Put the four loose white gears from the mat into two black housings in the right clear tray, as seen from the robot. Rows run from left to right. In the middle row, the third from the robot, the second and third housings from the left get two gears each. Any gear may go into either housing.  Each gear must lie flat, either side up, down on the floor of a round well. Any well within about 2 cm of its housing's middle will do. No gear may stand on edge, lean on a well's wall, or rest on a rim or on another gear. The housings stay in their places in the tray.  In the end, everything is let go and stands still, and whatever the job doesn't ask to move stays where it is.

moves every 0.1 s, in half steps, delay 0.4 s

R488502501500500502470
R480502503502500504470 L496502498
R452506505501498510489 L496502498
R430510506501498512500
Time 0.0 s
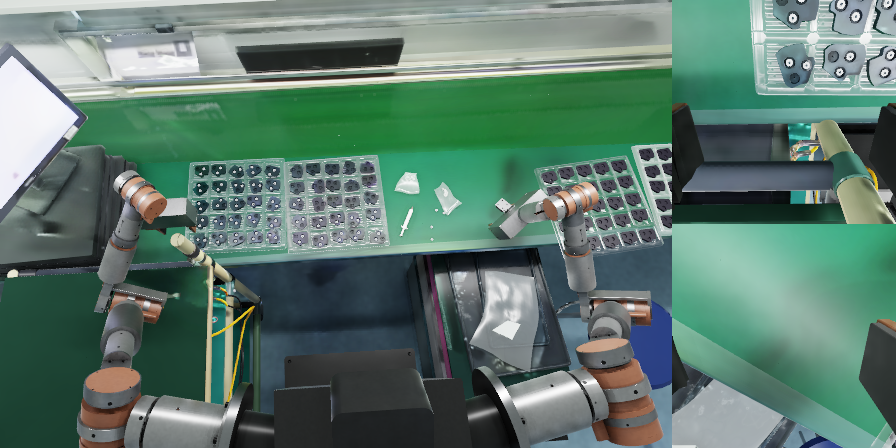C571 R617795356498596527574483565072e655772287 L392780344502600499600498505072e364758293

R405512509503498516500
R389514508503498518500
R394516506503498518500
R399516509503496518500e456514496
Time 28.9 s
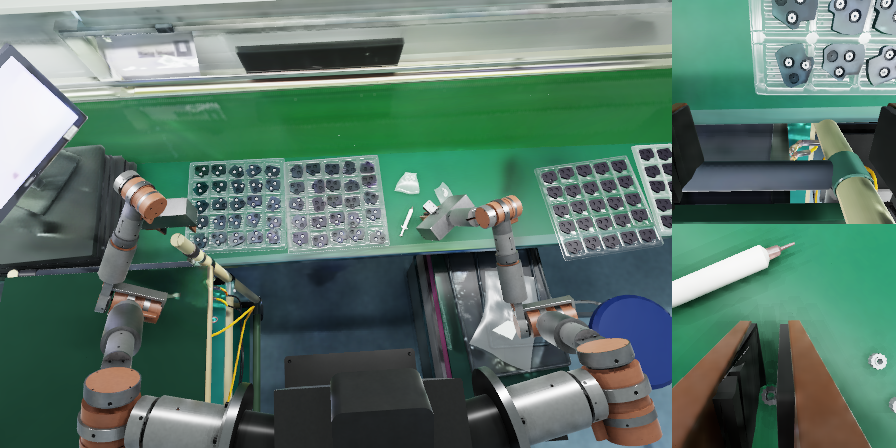C571 R565811362469590532572500569007e619784280 L392780344502600499600498505072e364758293

R498476502
R472460504
R449452509
R413454513
R389462518
R381466516
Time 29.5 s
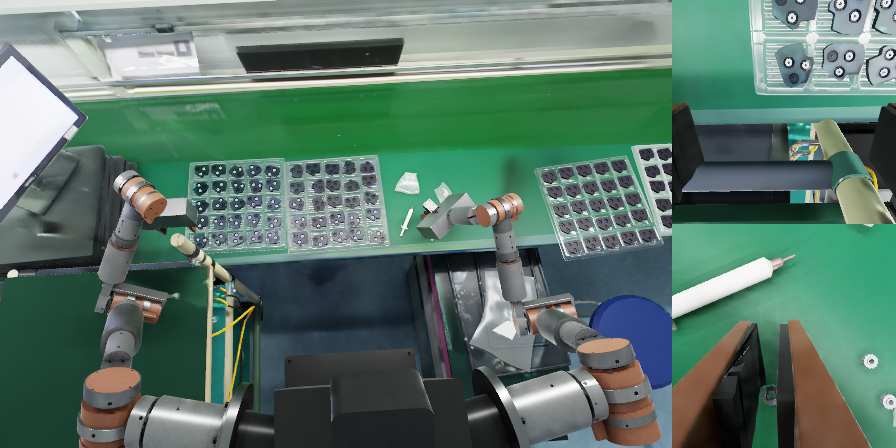C571 R564808363470590532572500569007e616783282 L392780344502600499600498505072e364758293

R381468518
R389472516
R395472512
R411478511
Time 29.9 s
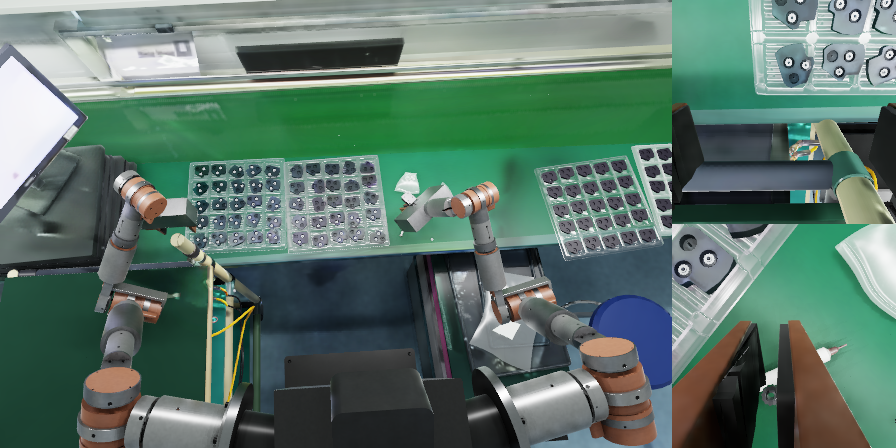C571 R545799365470590532573500569007e603778289 L392780344502600499600498505072e364758293

R425480510
R441484509e477468525
R454486506e489474525
R472490506
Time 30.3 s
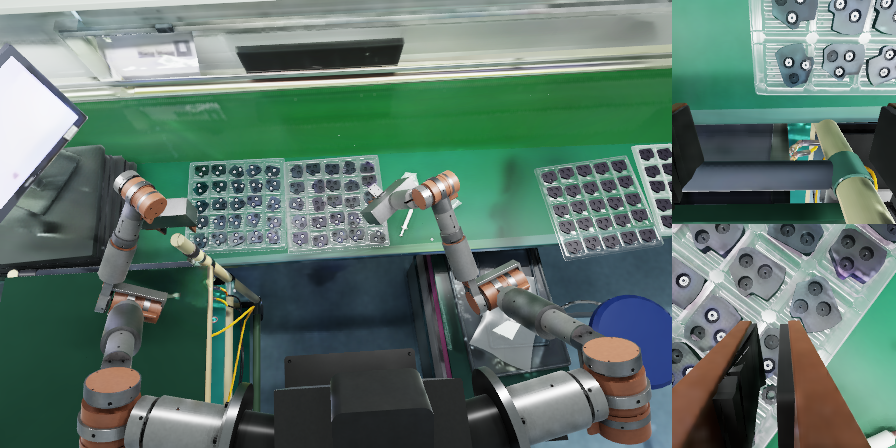C571 R523794369470590532573500569007e587770294 L392780344502600499600498505072e364758293

R480494503
R490498501
Re506498508
Re508498506
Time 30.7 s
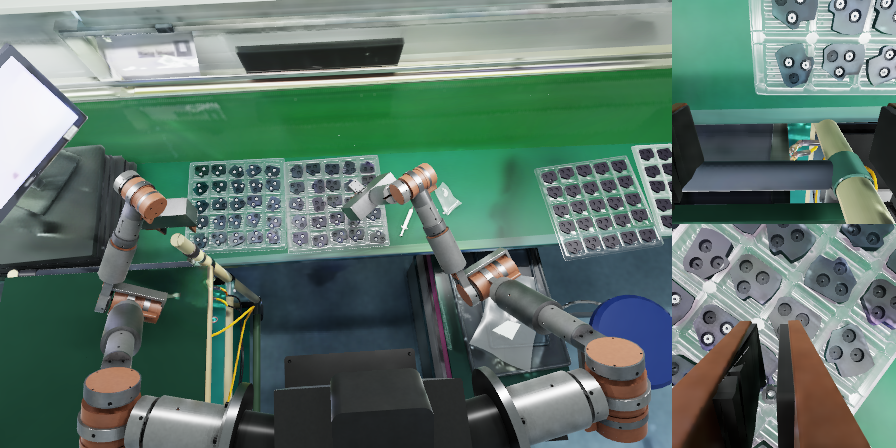C571 R511791370470590532572500569007e580764298 L392780344502600499600498505072e364758293

hold
hold
hold
R494506508
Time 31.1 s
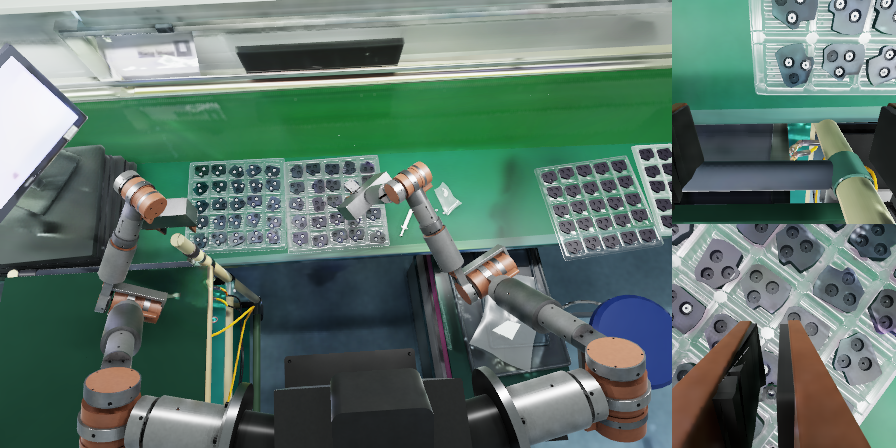C571 R509791370469590532572500569007e579763299 L392780344502600499600498505072e364758293

R485514513
R469526526
R454538540e483466523
R452546539e483462527
R456550540
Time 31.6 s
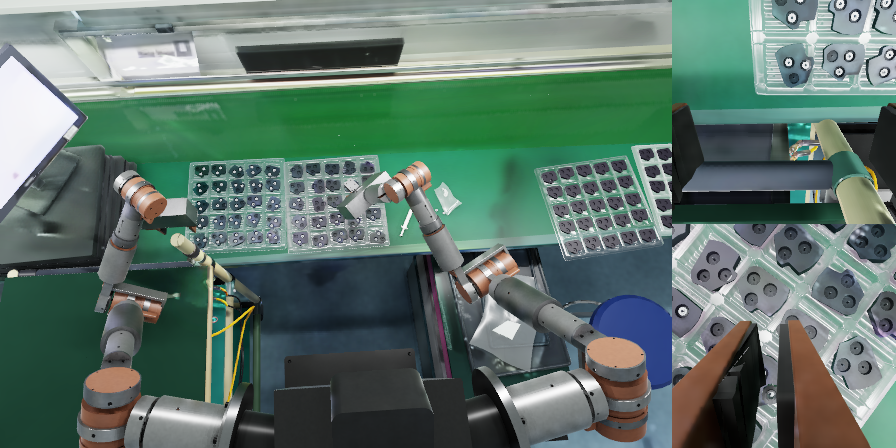C571 R508792371469590532572500569007e579762300 L392780344502600499600498505072e364758293

R469548526
R479542515
R492530506
R498518500e511496511
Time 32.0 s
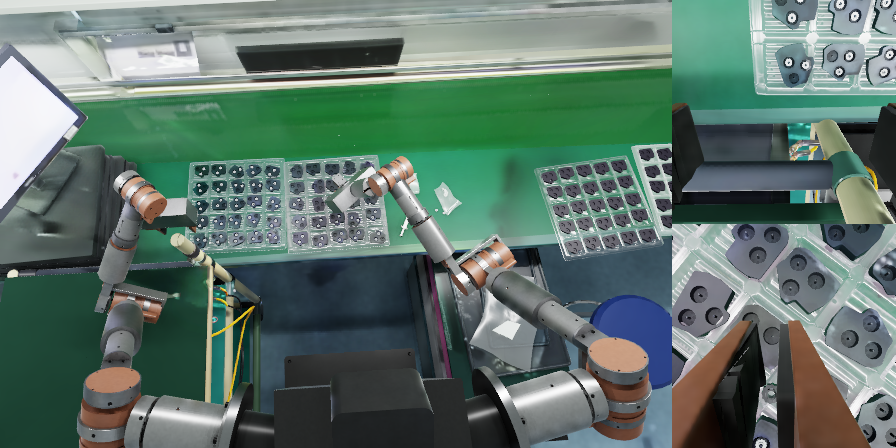C571 R499801380469590532573500569007e575756304 L392780344502600499600498505072e364758293

R500510500e513496511
R504502502
hold
hold
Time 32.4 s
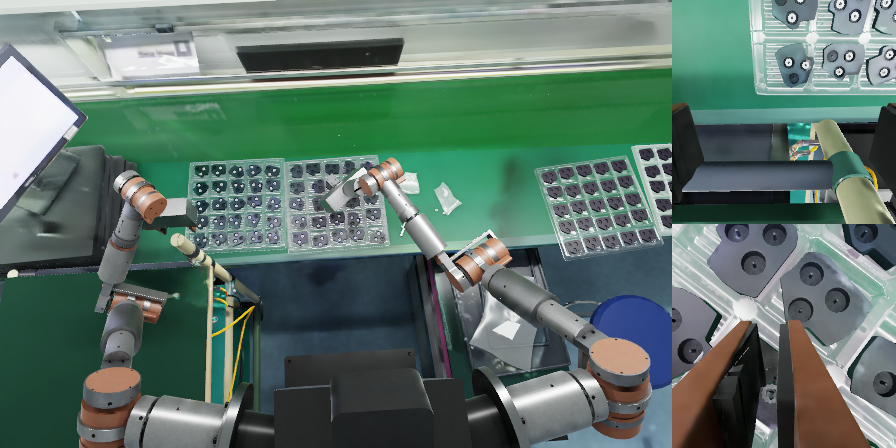C571 R495809382469590532573500569007e572752305 L392780344502600499600498505072e364758293

hold
R500502502
R500504504
R500504502
R498504502
hold
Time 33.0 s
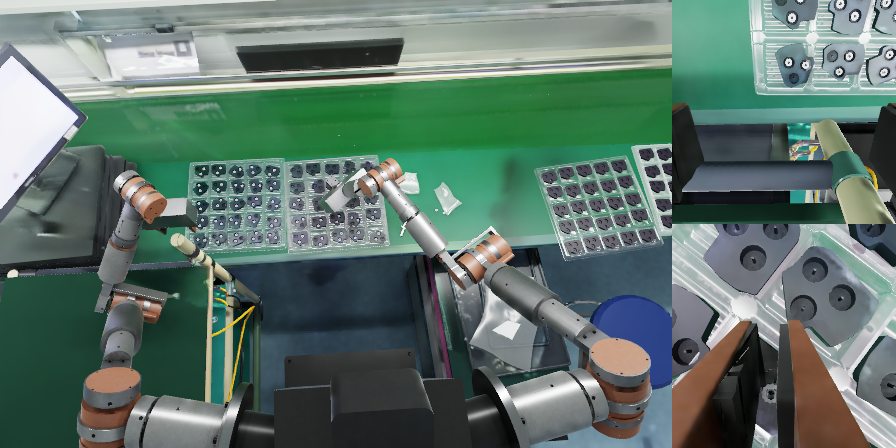C571 R496810382470590532572500569007e573752306 L392780344502600499600498505072e364758293

Re511494513
Re511494513
R504500504
hold
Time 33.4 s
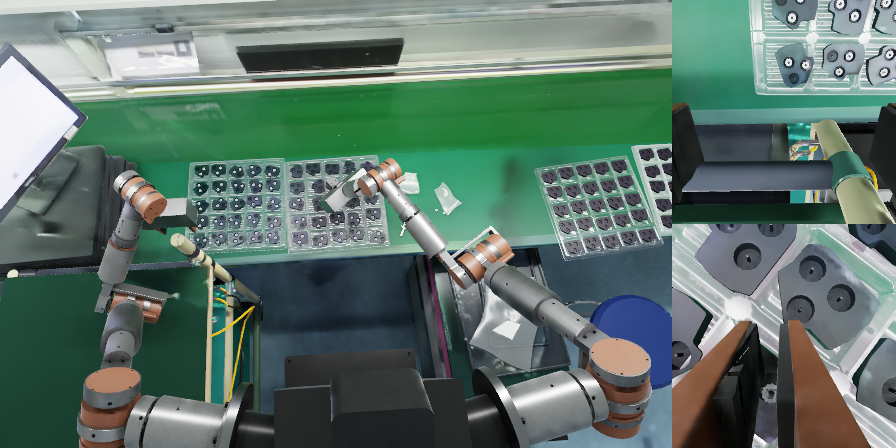C571 R496811383470590532573500569007e573752306 L392780344502600499600498505072e364758293

hold
hold
hold
R500500500500500502520
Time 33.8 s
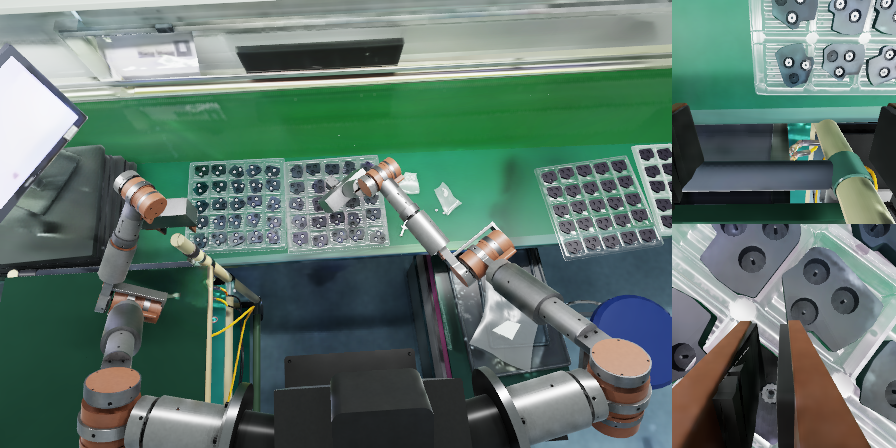C571 R495811383469590532572500569007e575751308 L392780344502600499600498505072e364758293

R500500500500500502520
R500500500500500500506
hold
hold
hold
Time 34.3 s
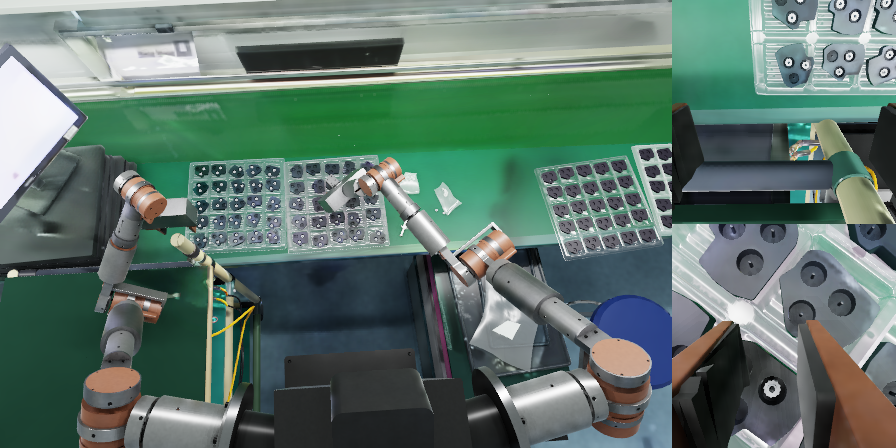C571 R495811383469589532573500569023e575751308 L392780344502600499600498505072e364758293

R502490500500500500492
R502478500500500500492
R518464493
R535454486
R566468473
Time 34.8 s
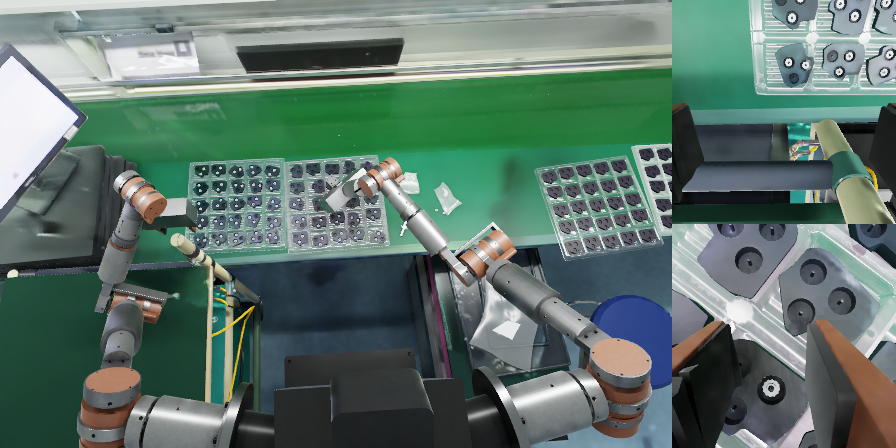C571 R495810383469590532572500569024e575751308 L392780344502600499600498505072e364758293

R592490459
R611506454e605562486
R611508452e607554482
R613510452
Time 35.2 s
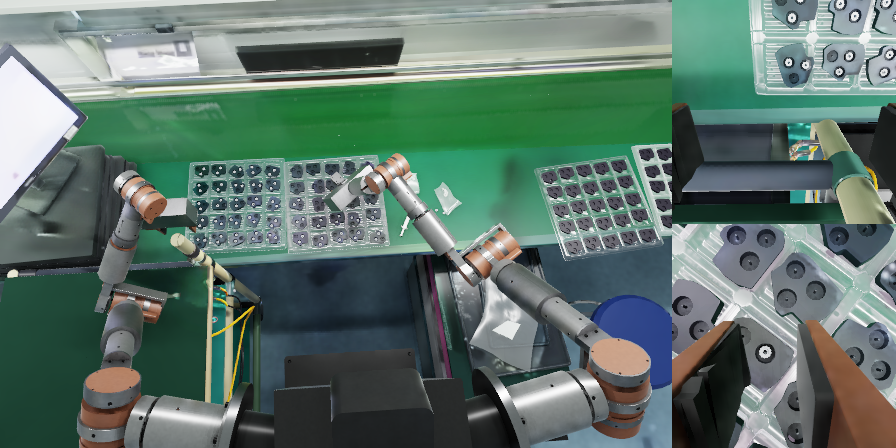C571 R501802380469589532572500569020e581755308 L392780344502600499600498505072e364758293

R611508452
R607504454
R611508452
R603508455
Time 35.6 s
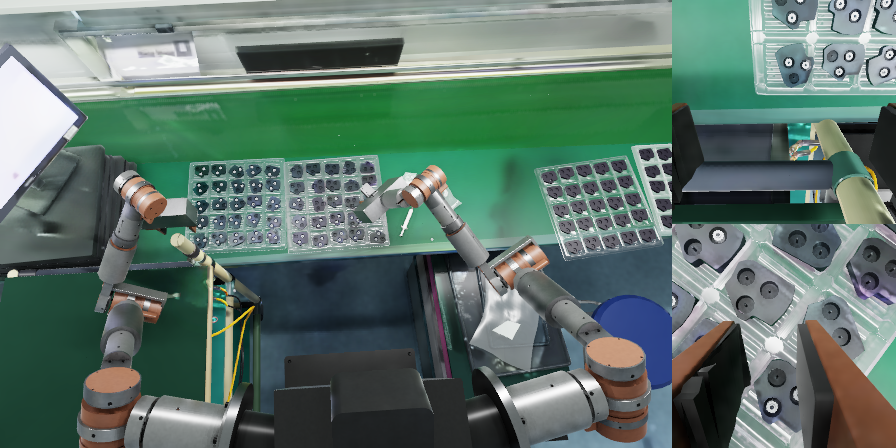C571 R523801370469589532572500569020e602767304 L392780344502600499600498505072e364758293

R596508459
R584510462
R574514468
R560520473
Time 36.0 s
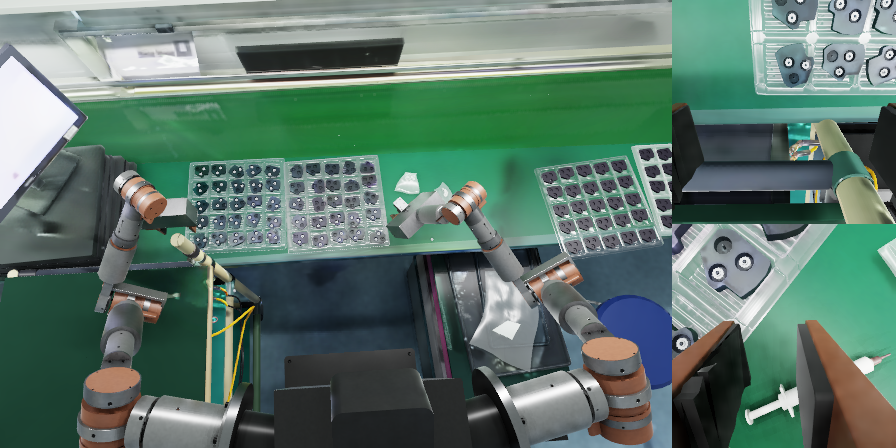C571 R545802360468589532572501569020e623773297 L392780344502600499600498505072e364758293

R551526477
R533530486
R519534491
R508526494
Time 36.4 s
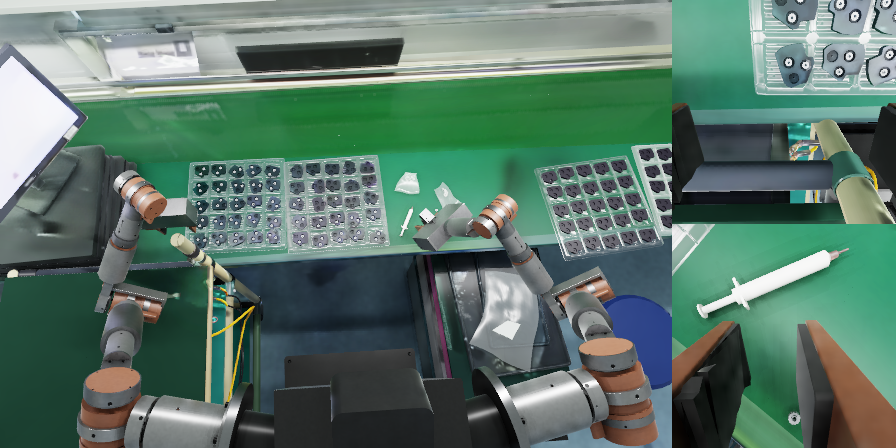C571 R562804353469589532572500569020e639775290 L392780344502600499600498505072e364758293

R504516498
R500508500
hold
hold
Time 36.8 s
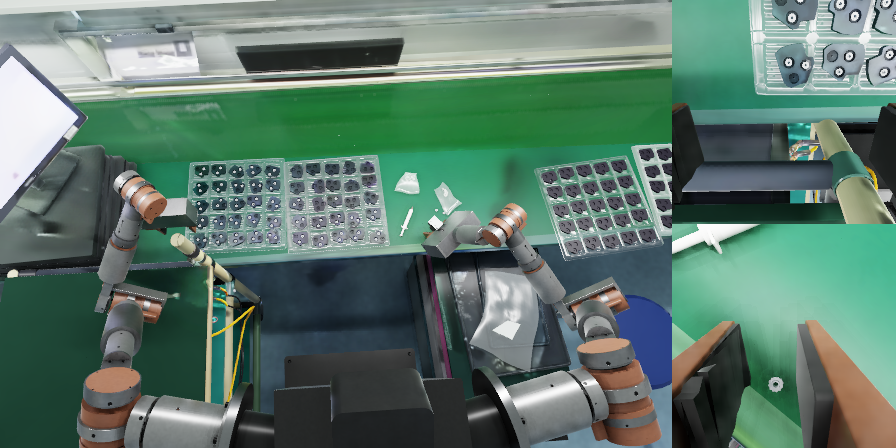C571 R567810350468589532572501569020e646776284 L392780344502600499600498505072e364758293

hold
R500506500
R498514498
R498514498
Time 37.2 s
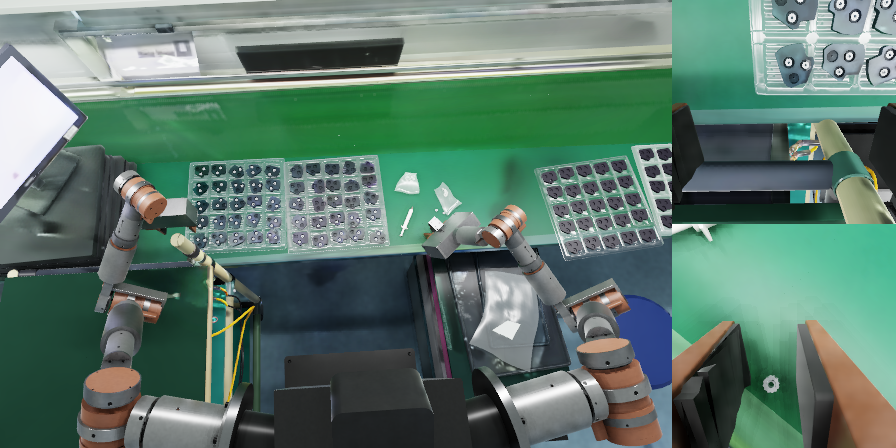C571 R568811350469589532572501569020e647776283 L392780344502600499600498505072e364758293

R500510498
R500506500
R500506500
hold
R500502500e508492508
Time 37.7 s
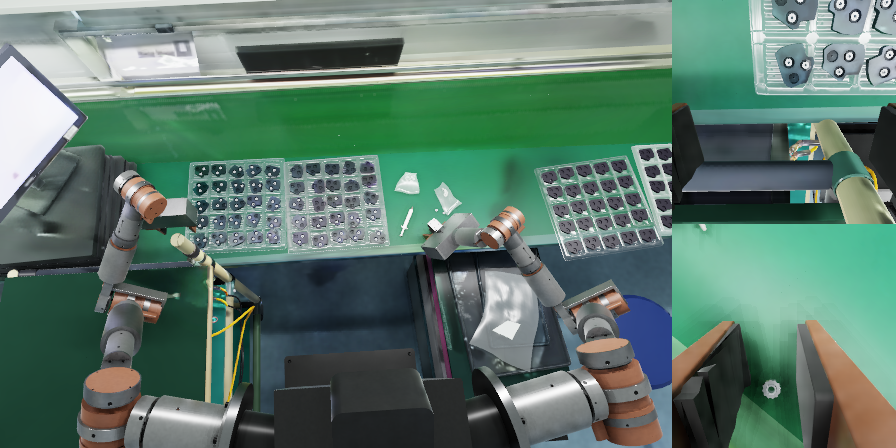C571 R568814350469589532572501569020e647777282 L392780344502600499600498505072e364758293

R500502500e510492509
R500502500
R500504500
R500500500
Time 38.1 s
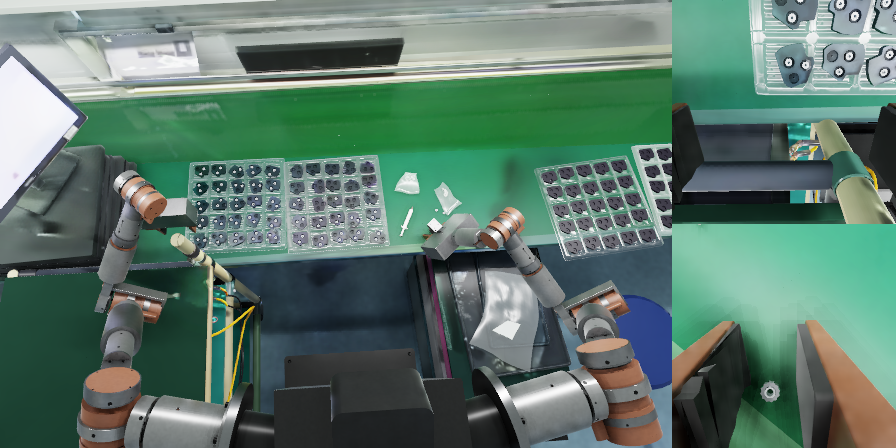C571 R568814350469589532572500569019e647777282 L392780344502600499600498505072e364758293

R500500500
R504510502
hold
R500500498
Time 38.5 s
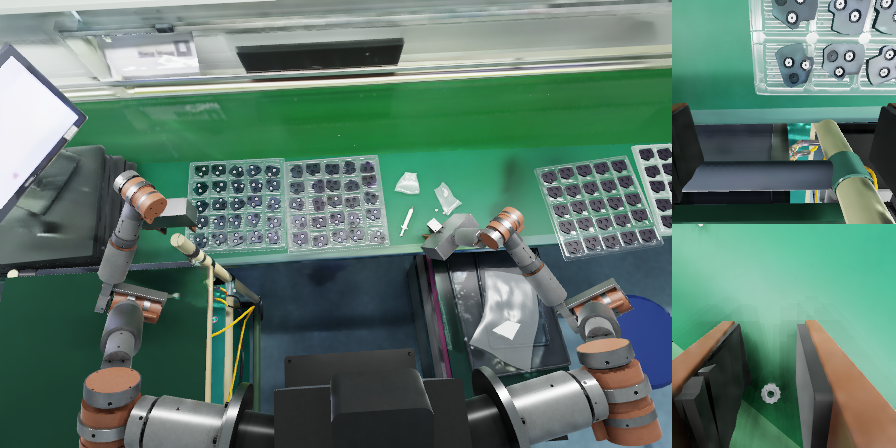C571 R567814350468589532572500569019e648776283 L392780344502600499600498505072e364758293

R500498498
R502496498
hold
R500500500500500500487
R500502500500500500487
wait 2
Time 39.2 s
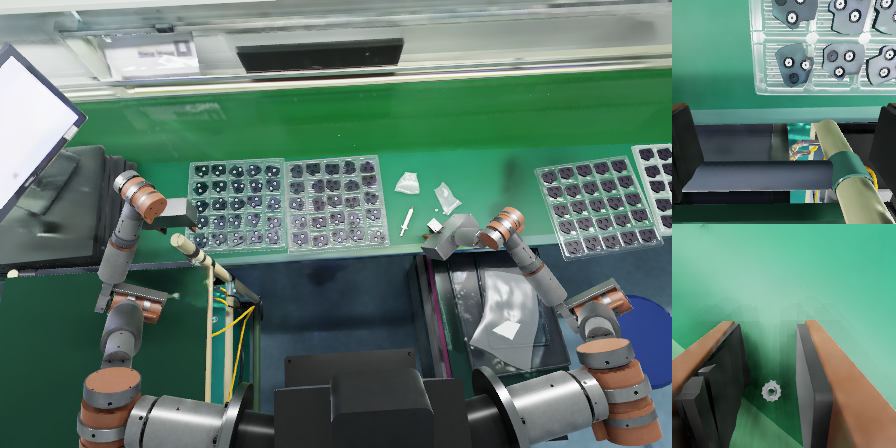C571 R568814350469589532572501569019e648776283 L392780344502600499600498505072e364758293

hold
hold
R500490500
R500478500
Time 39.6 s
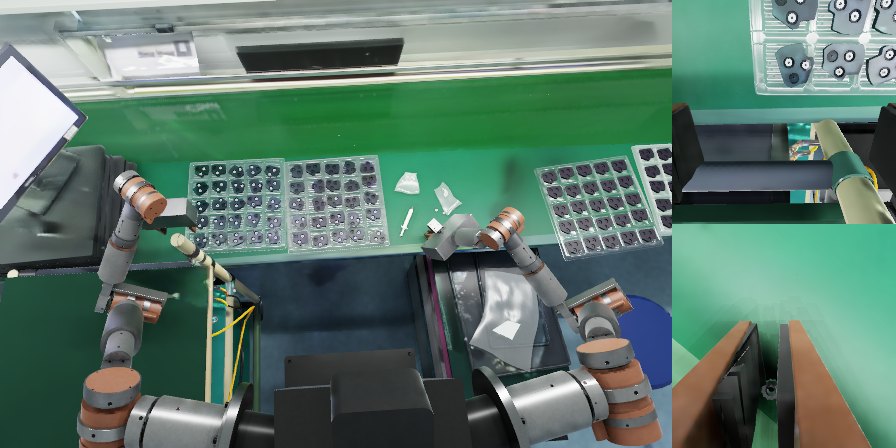C571 R568814350469589532572500569007e648776283 L392780344502600499600498505072e364758293

R484458507
R467440514
R430454530
R400472541
R386482542
R379492544
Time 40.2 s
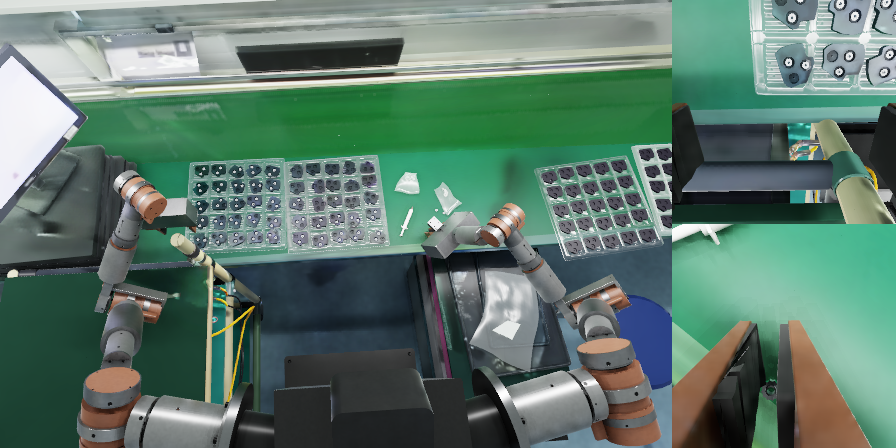C571 R566809350469590531572501569007e644775287 L392780344502600499600498505072e364758293

R379496544
R379494544
R380494542
R380496542
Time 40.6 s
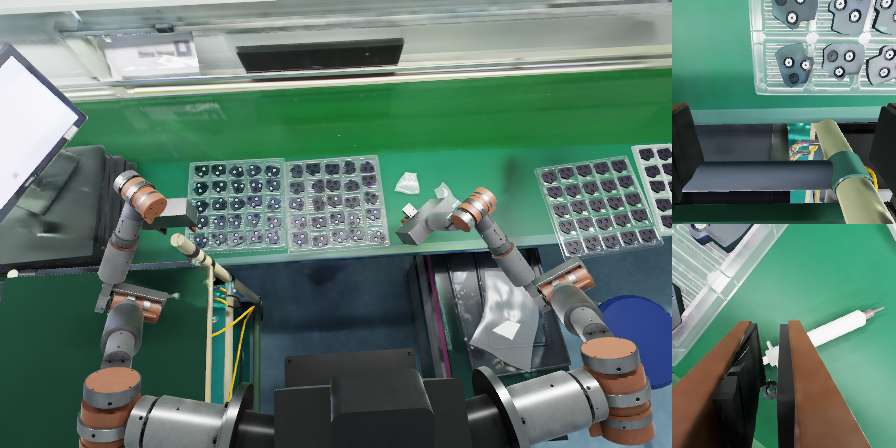C571 R546804358469590532573500569007e625773297 L392780344502600499600498505072e364758293

R386496540
R392494538
R412504531
R421508526
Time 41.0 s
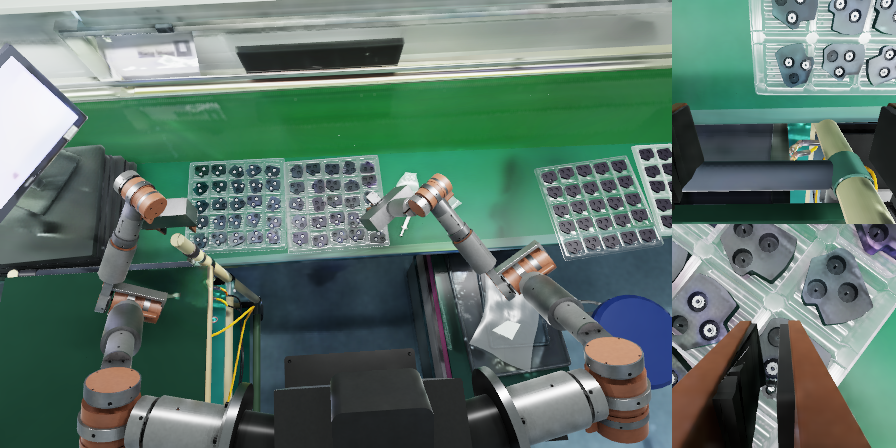C571 R521804368469590532573500569007e602768303 L392780344502600499600498505072e364758293

R445520519
R463528510
R484528505
R494518500
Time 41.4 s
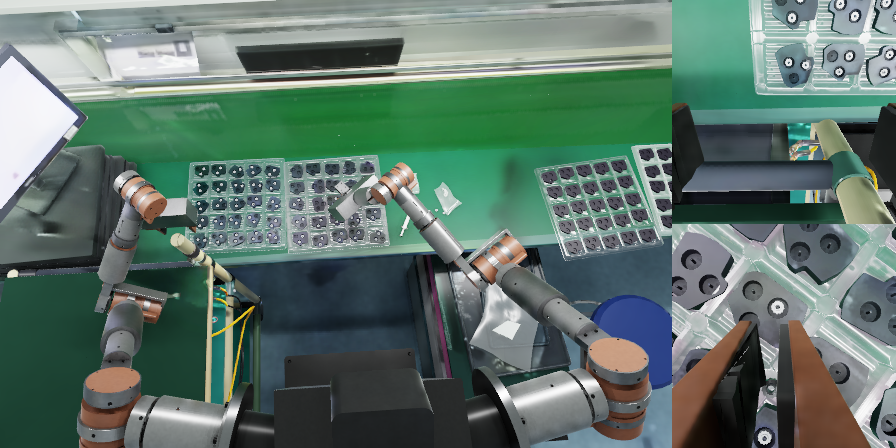C571 R501805376469590532572500569007e583758306 L392780344502600499600498505072e364758293

R498506500
hold
hold
hold
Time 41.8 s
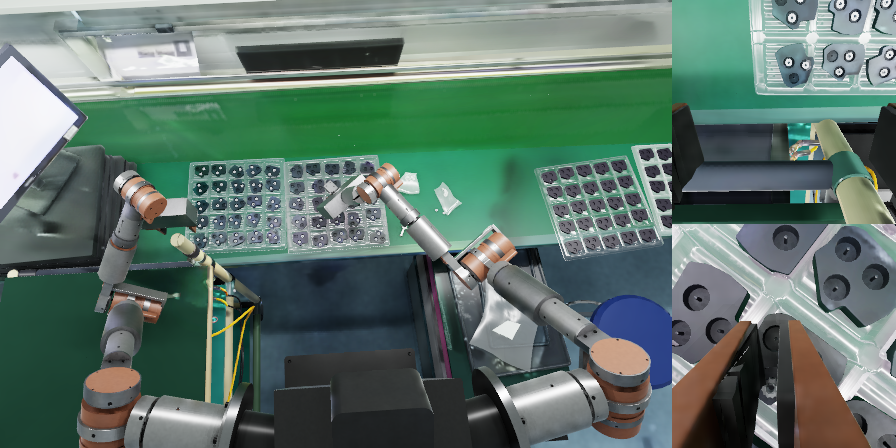C571 R494810378469589532572501569007e577754306 L392780344502600499600498505072e364758293

R500500500500500500520
R500500500500500500520
R500500500500500500506
hold
hold
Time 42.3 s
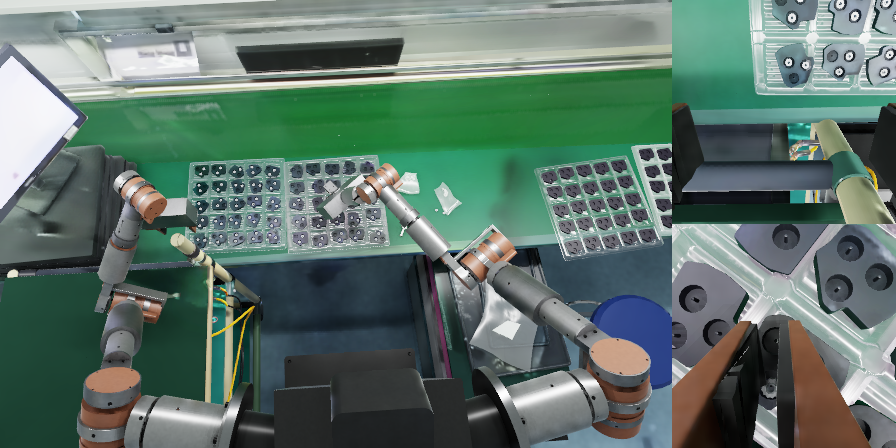C571 R494811378469589532572500569014e576754306 L392780344502600499600498505072e364758293

hold
R502490500500500500491
R502480500500500500491
R518464499
R538454498
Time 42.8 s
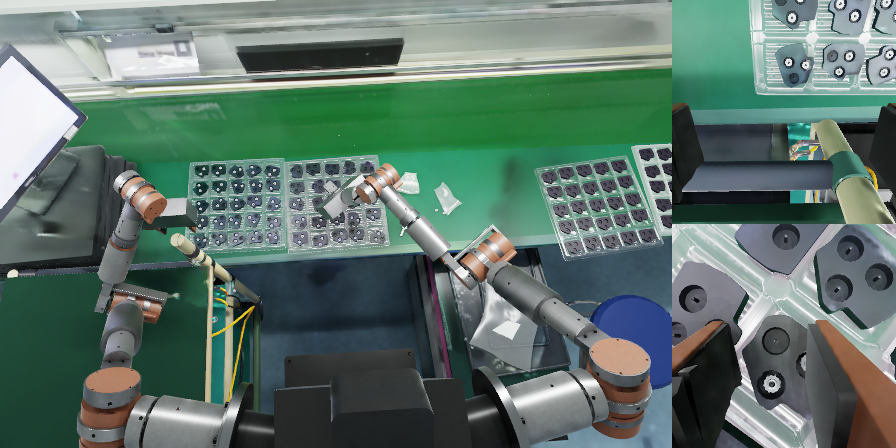C571 R494811378469589532572500569027e576754306 L392780344502600499600498505072e364758293

R572468498500494500500
R598486495500490500500
R616502494500486498500
R621506492500480500500
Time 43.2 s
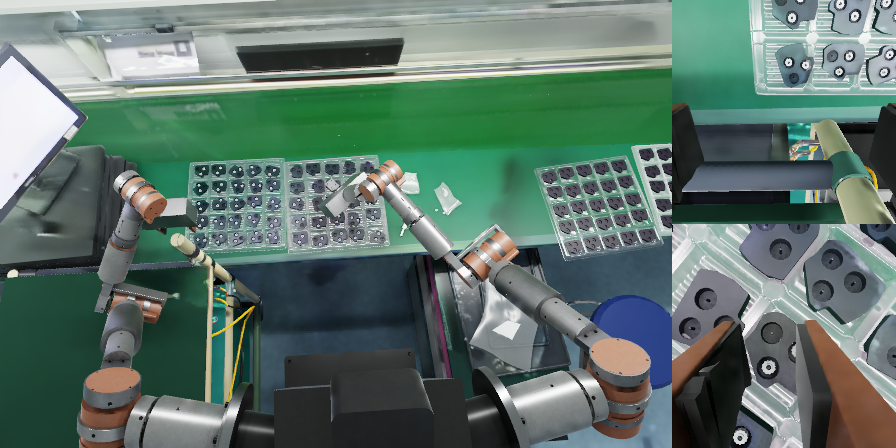C571 R497805378469589532572500569019e580755307 L392780344502600499600498505072e364758293

R620508494500476500500
R623508493500474498500
R621506492500472498500
R619508492500472500500
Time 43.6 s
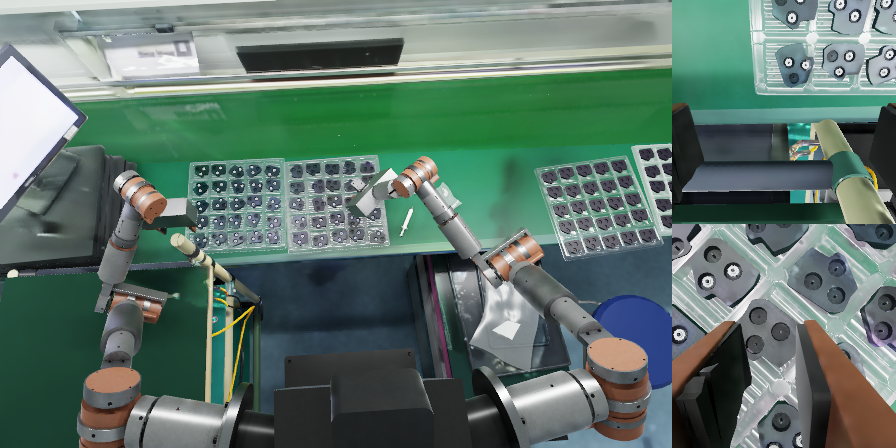C571 R517801376466589529565500576019e598761308 L392780344502600499600498505072e364758293

R607506492500472500500
R604506494500472498500
R590508495500476500500
R580512494498480500500
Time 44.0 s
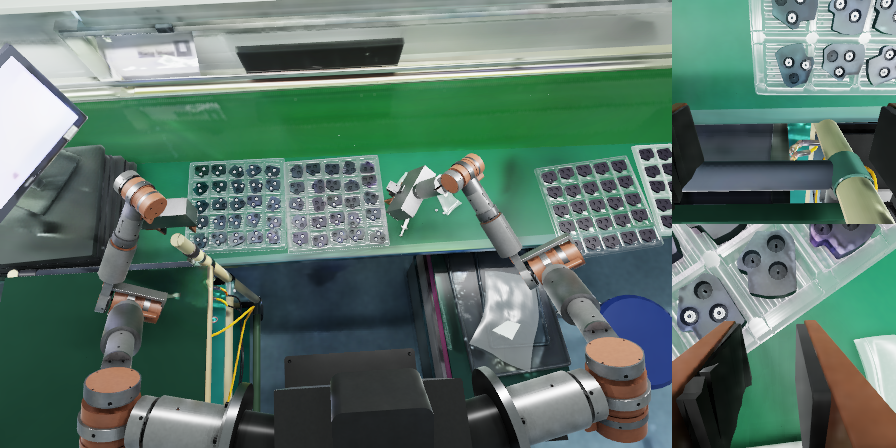C571 R541802374460589521546500589019e621765308 L392780344502600499600498505072e364758293

R566520496498484498500
R554526497500488498500
R534530498
R518532499
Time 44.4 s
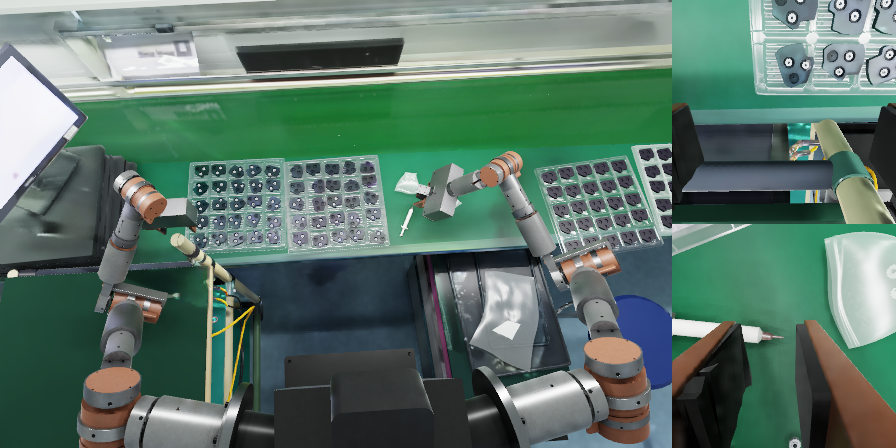C571 R561803372457589512527500596019e639763306 L392780344502600499600498505072e364758293

R506524498
R502516498
R502508498
R500502498
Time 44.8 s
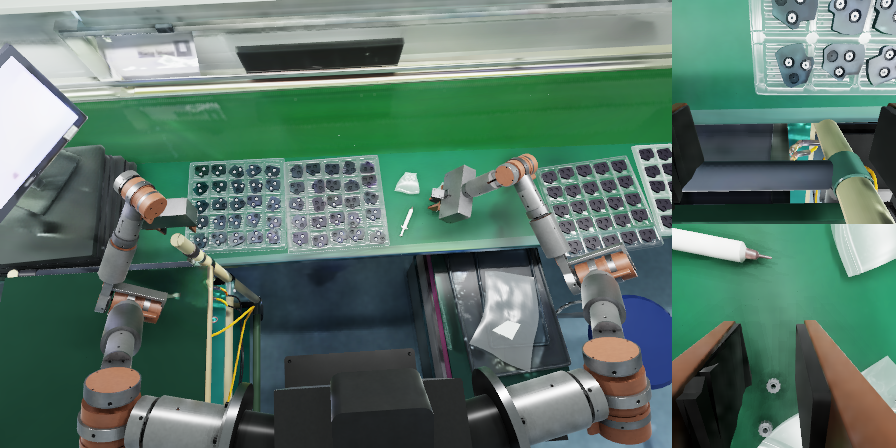C571 R571809372457590509520500598019e645763304 L392780344502600499600498505072e364758293

hold
hold
R500506500
R502514500
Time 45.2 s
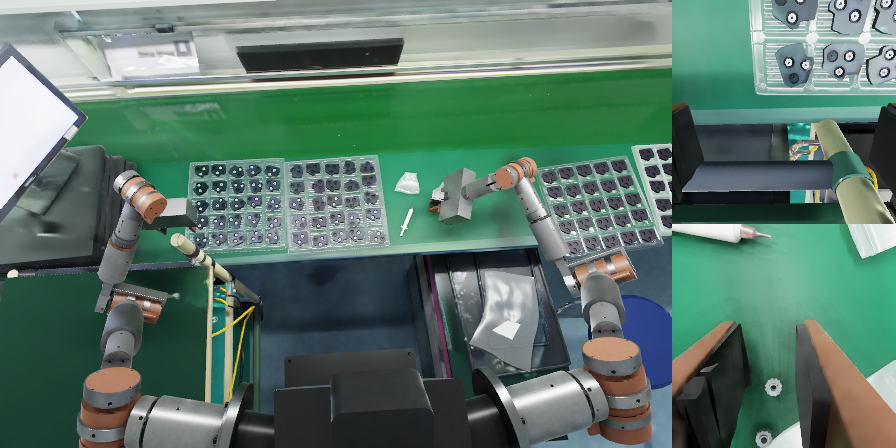C571 R571812372457590509520500598019e646764303 L392780344502600499600498505072e364758293

R500512500
R500508500
R500506500
R500504500
R500502500
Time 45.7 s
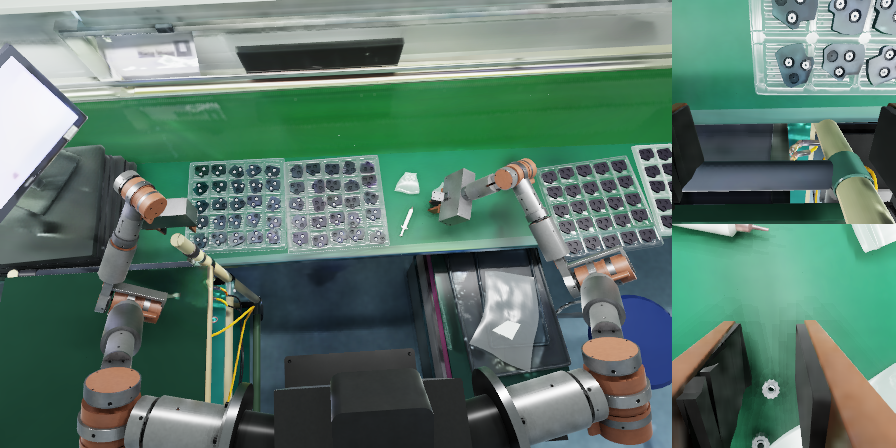C571 R571813372457590509520500598019e646764302 L392780344502600499600498505072e364758293

R500502500
R498504498
R500504498
hold
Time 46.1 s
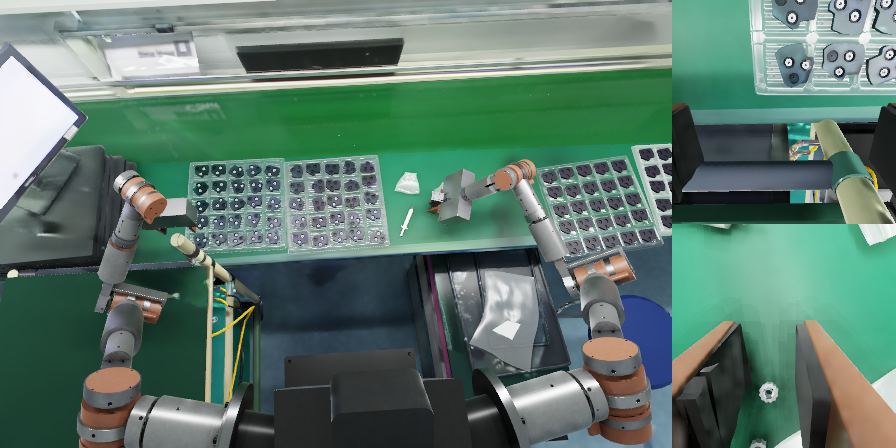C571 R571814372457590509520500598019e645764302 L392780344502600499600498505072e364758293

R500502500
R498504500
R500504500
hold
R500500500
hold
R500500500
R502498498
R502496498
hold
R500502500500500500488
R500504500500500500488
hold
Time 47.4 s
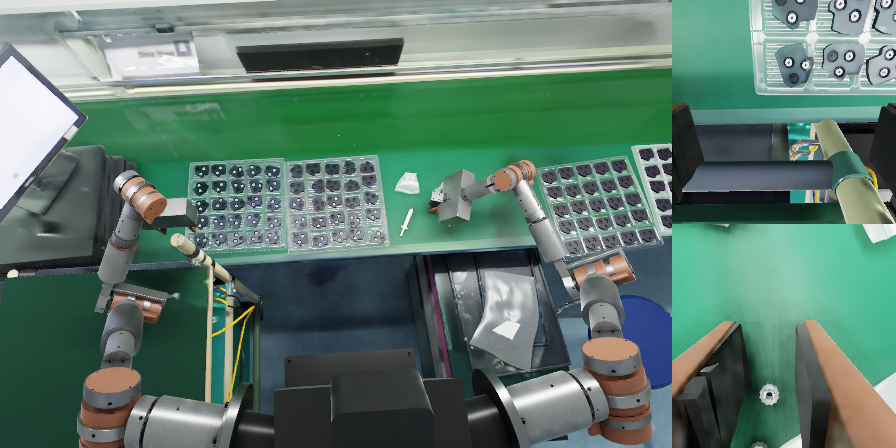C571 R571815372457590509520500598019e645764302 L392780344502600499600498505072e364758293

hold
hold
hold
R500488500
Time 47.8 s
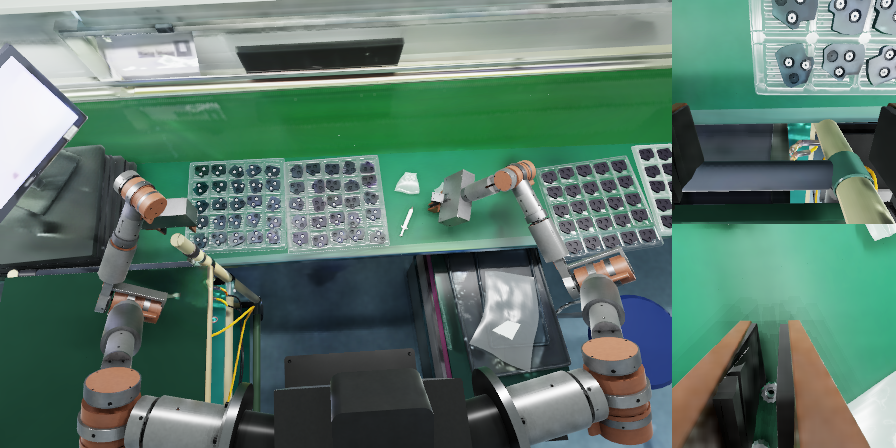C571 R571815372457590509520500598007e646764302 L392780344502600499600498505072e364758293

R500478500
R486460501
R472444502
R433450508502508500500
R401470511500514500500
R381482508500516502500
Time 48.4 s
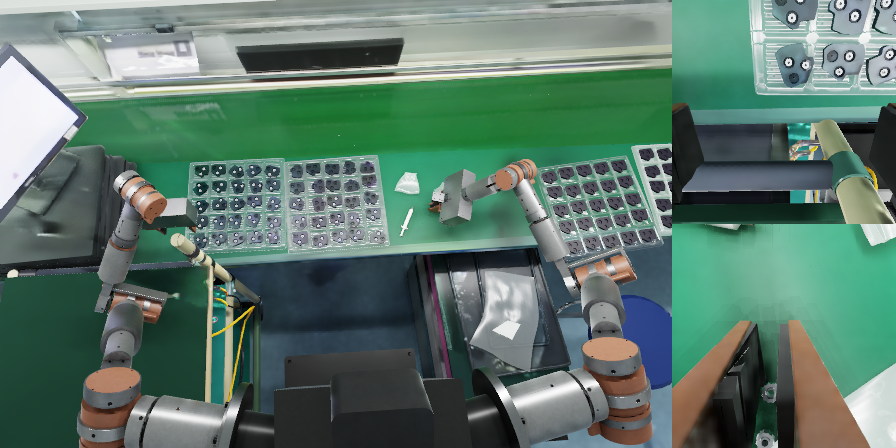C571 R571812371457590509520500598007e645764303 L392780344502600499600498505072e364758293

R379492510502522502500
R375498507502526502500
R375498507500528502500
R380498506500530500500
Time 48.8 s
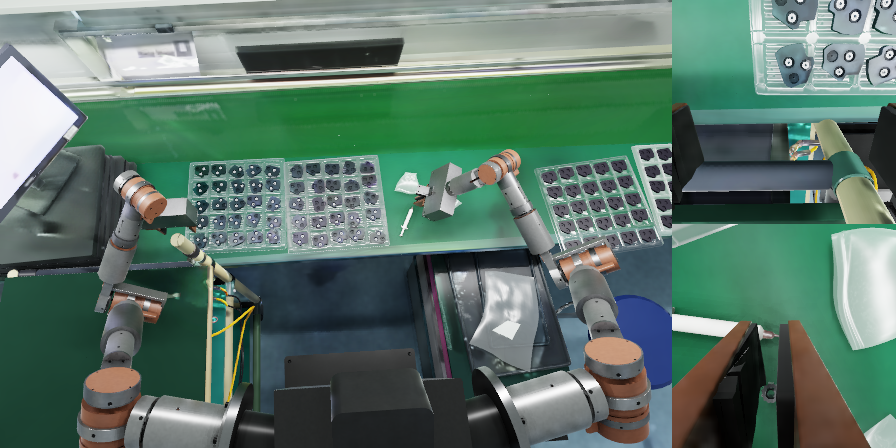C571 R556804373458590512528500596007e634763308 L392780344502600499600498505072e364758293

R376496505500530500500
R376496505500528502500
R376496505500528502500e375472485
R382496504500522500500e383462486
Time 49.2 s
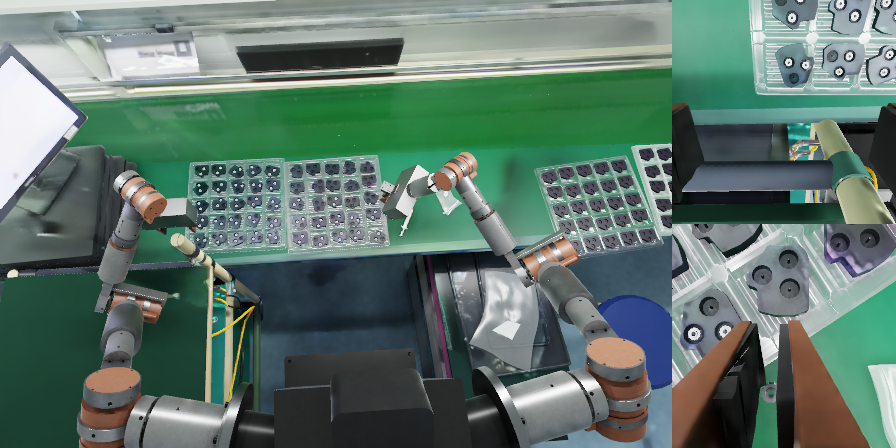C571 R531804375461590521548500588007e612763309 L392780344502600499600498505072e364758293

R388496502500518502500
R408502505500512500500
R422510502500506500500
R446520501
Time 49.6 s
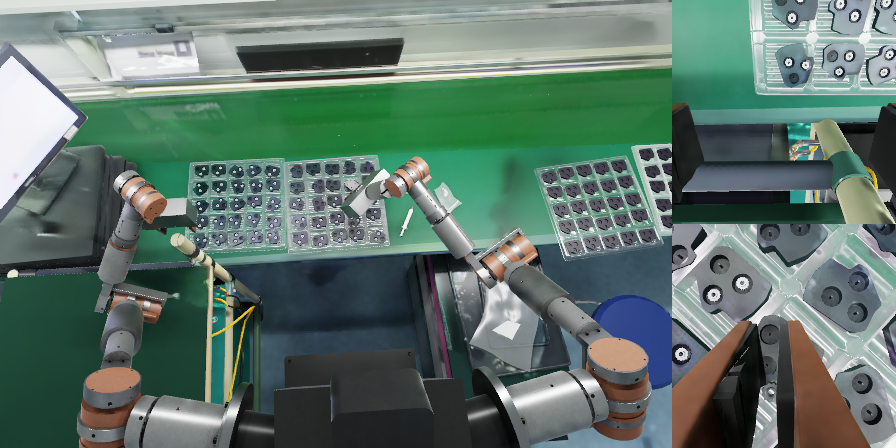C571 R506804377467590529567500575007e588758308 L392780344502600499600498505072e364758293

R466528498
R484526499
R494518498e504490508
R500510500e507494510
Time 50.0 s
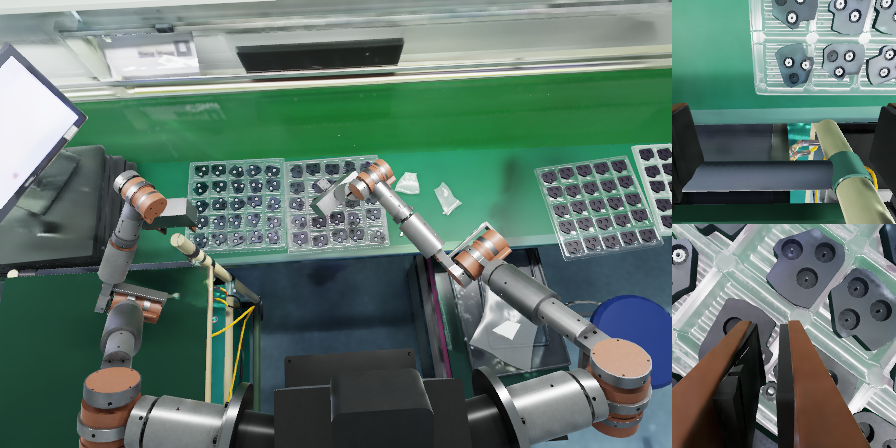C571 R488806378469590532573501569007e571749307 L392780344502600499600498505072e364758293

hold
hold
hold
R500500502
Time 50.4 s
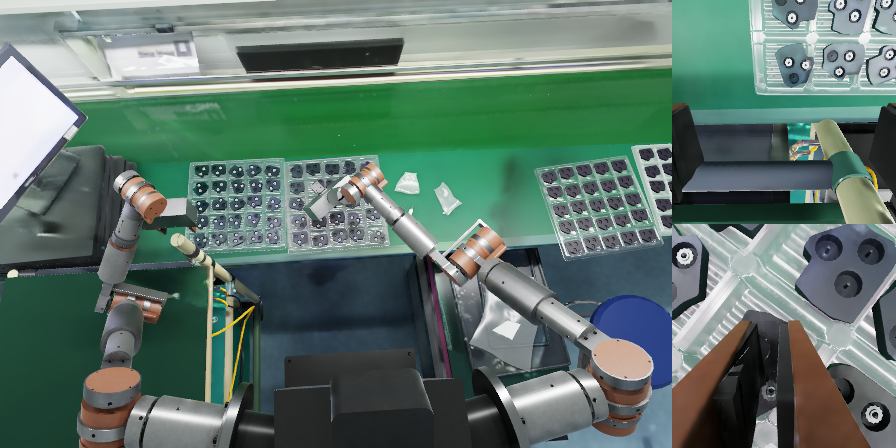C571 R485811377469590532573501569007e568746307 L392780344502600499600498505072e364758293

hold
R500500502
R500500504
hold
hold
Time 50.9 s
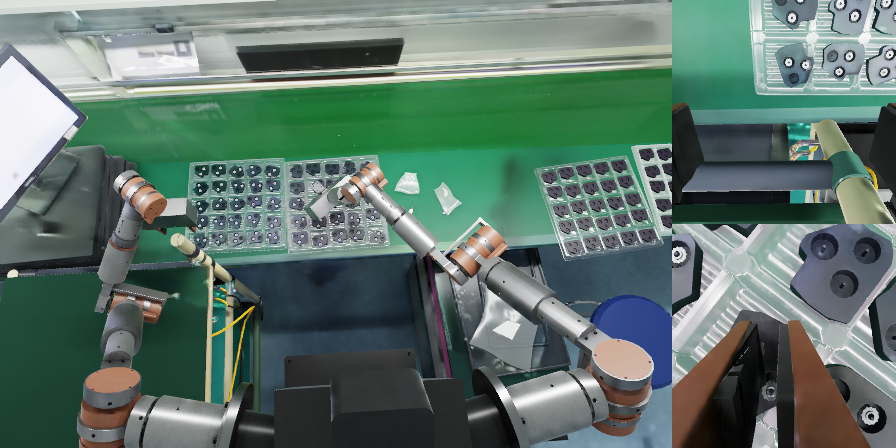C571 R485811378469590532573501569007e568746307 L392780344502600499600498505072e364758293

hold
hold
R500500500500500500520
R500500500500500500520
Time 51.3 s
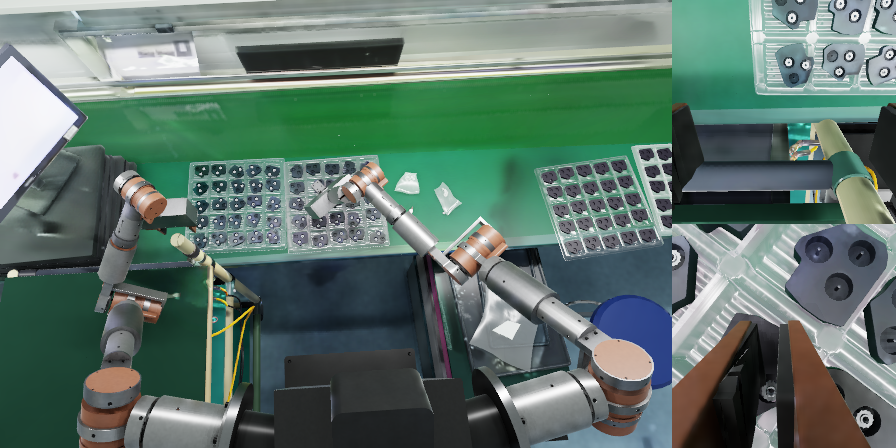C571 R485811378469590532573501569007e568745307 L392780344502600499600498505072e364758293

R500500500500500500505
hold
hold
hold
R500488498500500500492
